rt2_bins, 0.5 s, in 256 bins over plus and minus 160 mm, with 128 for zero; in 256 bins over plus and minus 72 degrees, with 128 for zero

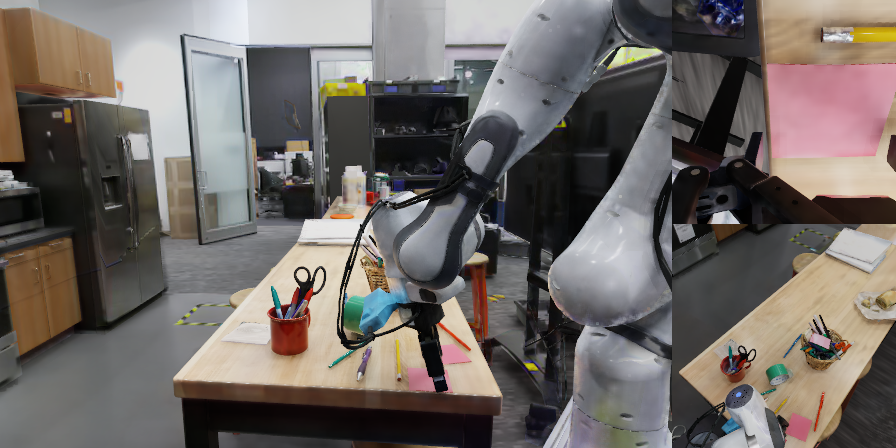R 264 -16 8, -22 -16 -96, 52 -85 2, 85. Camera -50 657 421, 63 -76 -18, -77 -64 -1

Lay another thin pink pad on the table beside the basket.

0 145 109 169 132 127 141 0
